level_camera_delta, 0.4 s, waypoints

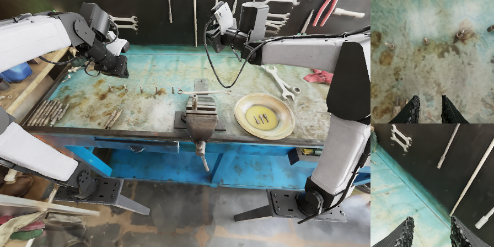R 84 291 620, -58 16 80, 73 -34 60, 35. L -246 377 488, 12 89 44, 96 1 -27, 22. Camera 563, -2 83 56, 100 3 0

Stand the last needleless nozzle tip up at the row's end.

R500500500500500500501 L436445461503492498501
